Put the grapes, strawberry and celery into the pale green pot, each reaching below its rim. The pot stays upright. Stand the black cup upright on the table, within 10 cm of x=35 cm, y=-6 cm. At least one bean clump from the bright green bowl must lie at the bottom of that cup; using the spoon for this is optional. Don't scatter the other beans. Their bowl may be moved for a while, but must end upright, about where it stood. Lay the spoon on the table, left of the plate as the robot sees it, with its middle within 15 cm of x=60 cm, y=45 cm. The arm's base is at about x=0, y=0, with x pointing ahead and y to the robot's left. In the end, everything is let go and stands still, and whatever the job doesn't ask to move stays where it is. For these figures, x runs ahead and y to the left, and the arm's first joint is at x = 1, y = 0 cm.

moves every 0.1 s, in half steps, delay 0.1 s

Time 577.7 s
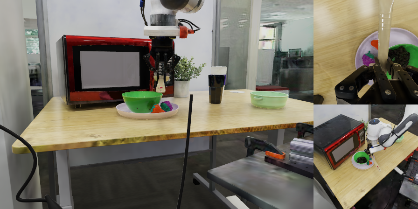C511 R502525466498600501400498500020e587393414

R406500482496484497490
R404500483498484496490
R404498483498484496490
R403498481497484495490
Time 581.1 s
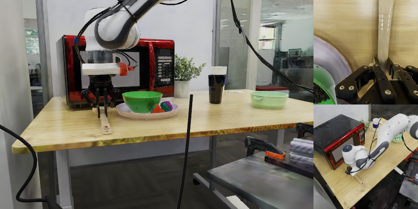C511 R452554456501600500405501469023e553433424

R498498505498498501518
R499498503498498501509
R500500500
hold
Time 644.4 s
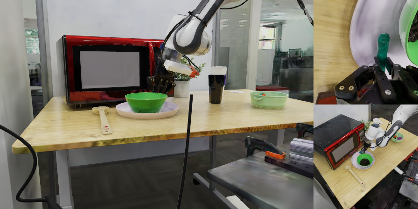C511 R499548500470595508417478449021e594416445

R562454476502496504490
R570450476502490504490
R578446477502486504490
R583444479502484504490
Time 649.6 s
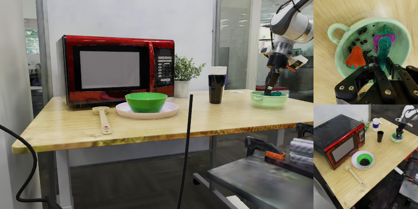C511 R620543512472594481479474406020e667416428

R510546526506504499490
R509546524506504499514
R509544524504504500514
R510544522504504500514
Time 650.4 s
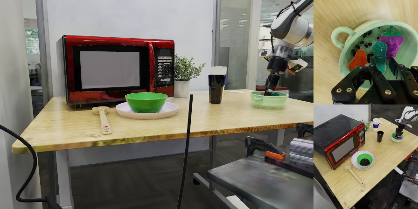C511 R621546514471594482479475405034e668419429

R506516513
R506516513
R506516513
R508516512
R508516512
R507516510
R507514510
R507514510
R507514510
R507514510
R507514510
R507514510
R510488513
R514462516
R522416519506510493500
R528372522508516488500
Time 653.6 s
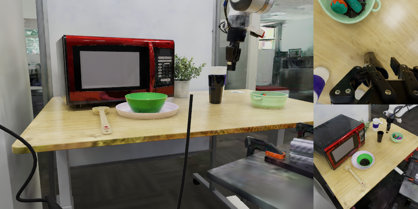C511 R580516520494600500444496417042e635396427

R435478521510516484500
R449480519508516485500
R459480517508514488500
R470480516506512489500
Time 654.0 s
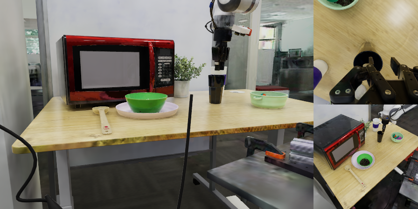C511 R568516521499600503439502421042e628397430

R480480514505510491500
R486486513503510492500
R490492511503508492500
R490498511503508492500
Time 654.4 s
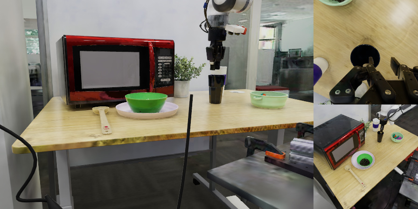C511 R565516522502600505437505423042e625397431

R487500510502508495500
R485502509502508495500
R487500510500506496500
R492498511501506497500
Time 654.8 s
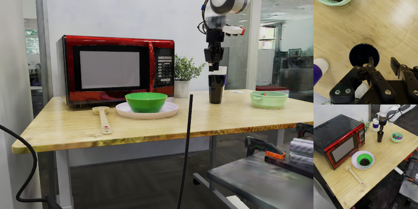C511 R563517522504600506436507424042e624397432

R493494510
R496490511
R496488511
R496488511
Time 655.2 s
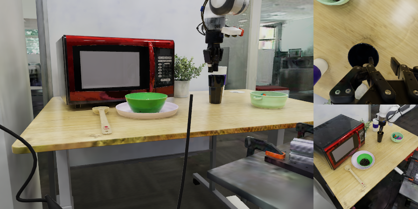C511 R563518522504600506435507424042e623398433

R497490508
R497494504
hold
hold
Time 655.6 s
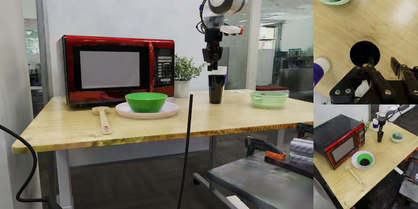C511 R562517524505600506434508426042e623398433

hold
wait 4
R505516502
R508532503
R508532503
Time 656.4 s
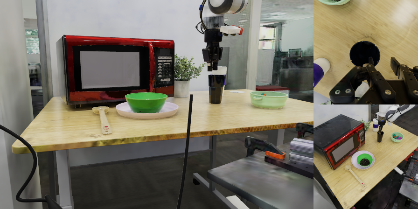C511 R563517524506600506434509426042e623399434

R503538501
R497536504
R492534506
R489526505
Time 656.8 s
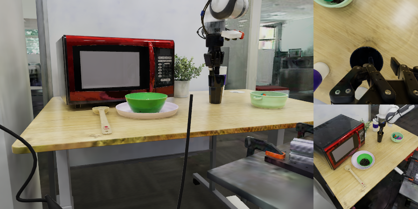C511 R565523523507600505434508426042e624401436

R489522505
R490518507
R492518506
R492518506
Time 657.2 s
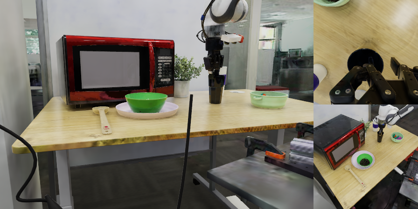C511 R565526523507600505434508425042e624402437

R492516506
R490512507
R490508507
R490506507
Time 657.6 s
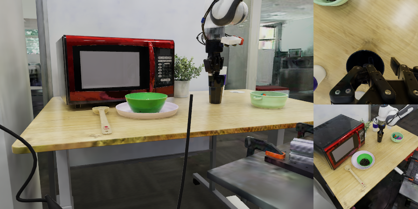C511 R565528523507600505434508425042e624403438

R492504506
R492504506
R492502506504500503460
R492502506504500503460
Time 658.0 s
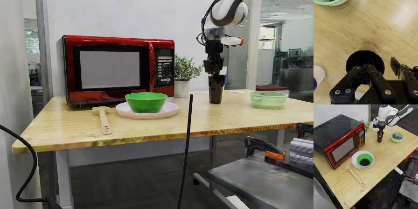C511 R565529523507600505434508426040e624403439

R492502506504500503460
R493502503504500503470
R496502502501500502479
R498500501501500502488
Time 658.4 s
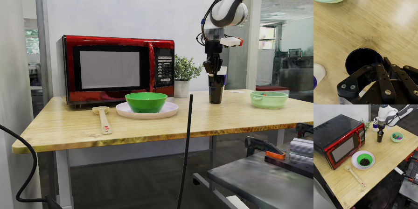C511 R564529524506600506434509426008e623404439

R501502497500500500495
R500502496500500500495
R500502496500500500495
R500502496
R500502496
R500502496
R500502496
R500502496
R500502496
R500502496
R500502496
R500502496
R500502496
R500502496
R500502496
R502478490
R502452486
R506438460
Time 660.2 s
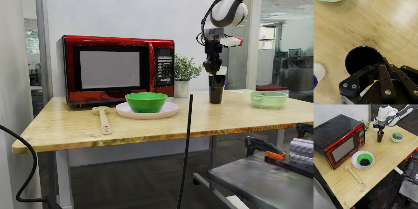C511 R563529524506600507434509426004e623403438

R510426436
R518424421
R527440406
R531456397500496496496
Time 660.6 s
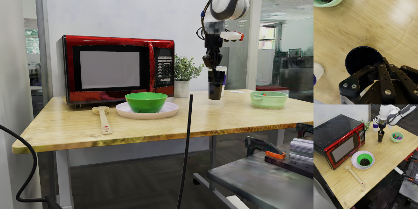C511 R561522518504600506433507427004e623398432

R534470389500496496496
R536478388502496495496
R537480390503496492496
R538482392503498492496
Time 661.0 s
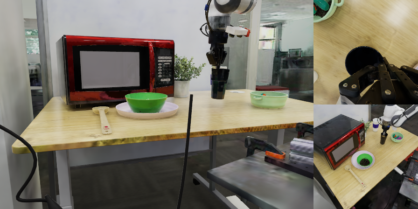C511 R562520503502600505433504426004e620390420

R541482393504498489496
R544484396505496487496
R549486402509496482496e350480312
R549488407511496482496e376494319
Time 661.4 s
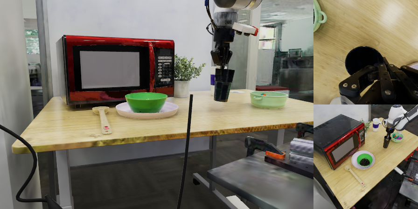C511 R563519487498600501432500427004e609383403

R540488406512496483496
R531488410510494489496
R527500421509494491496
R524510434506494495496
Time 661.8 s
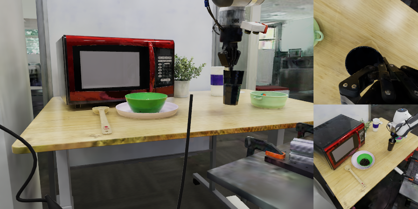C511 R567520473504600504432505427004e596382383

R522516448505494496496
R517522461
R511522471
R505522478
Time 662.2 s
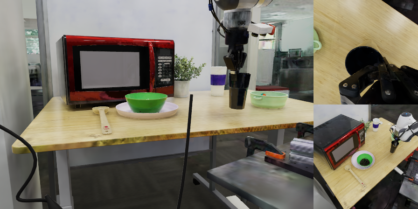C511 R570523465506600507432509427004e594383375

R499516483
R495516485
R491518485496494502496
R490520483496496502496
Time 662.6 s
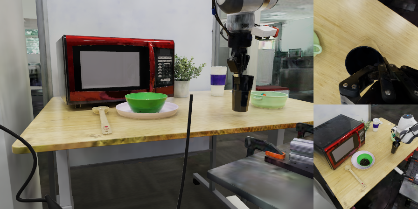C511 R573525464507599508433511427004e594383375

R488520484496496502496
R489516485496496502496
R490514487
R489512490
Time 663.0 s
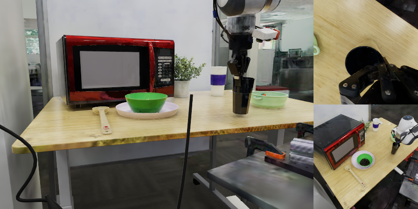C511 R573526463507599508433511426004e594383376

R489510492
R489510492
R489510492
R490510493
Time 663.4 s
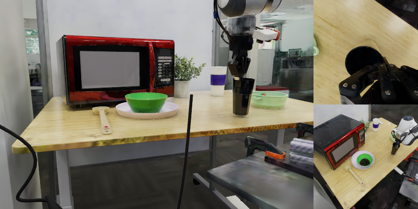C511 R573527462507599508434511426004e595383376

R490508493
R490508493496498502531
R490506493496498502531
R490506493496498502530
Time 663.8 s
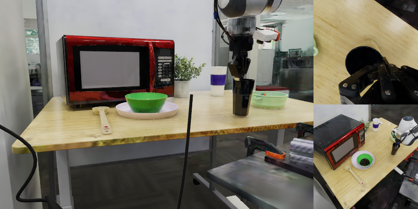C511 R573528462507599508434511426009e595383376

R491506495496498502521
R493504499496498502512
R494500501
R495498503
